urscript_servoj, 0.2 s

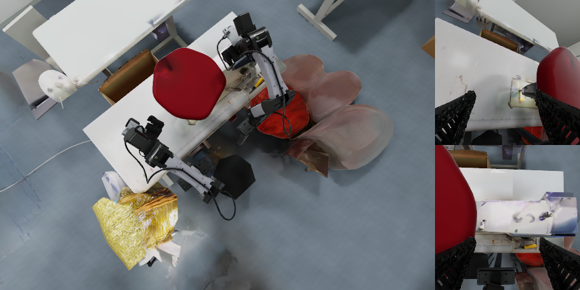R joints -14 77 99 -85 -6 -13, 272 -281 317, 47 -2 -88, -1 -100 1, 94. L joints 14 56 71 -58 22 -14, 271 229 304, 73 -22 -65, 11 -90 43, 94. Camera -105 166 1175, 12 -12 -99, -67 -74 1
servoj([-0.2518, 1.3378, 1.7285, -1.4785, -0.0992, -0.2301]) # right
rq_move(0) # right
servoj([0.2357, 0.9854, 1.2331, -1.0176, 0.3924, -0.2497]) # left
rq_move(0) # left

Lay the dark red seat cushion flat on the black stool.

servoj([0.2568, 0.7496, 1.0048, -0.7385, 0.6118, -0.5724]) # left
